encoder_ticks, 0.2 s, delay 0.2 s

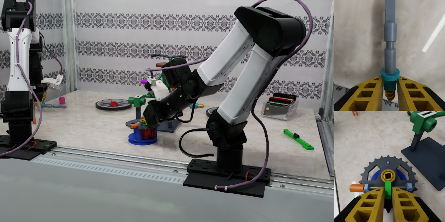R joints 61 60 13 13 -2 0, 148 -43 75, 40 73 -56, 88 -48 0, 8. L joints 29 117 85 -57 6 98, 338 481 34, 5 -6 -100, -92 -38 -2, 15. Camera -865 -412 398, 92 29 -27, 30 -95 1
2739,2733,2197,2199,2029,2048,8,2382,3379,3015,1398,2112,3161,15

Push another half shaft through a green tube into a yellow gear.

2744,2737,2187,2212,2034,2051,0,2228,3133,2776,1495,2100,3082,0
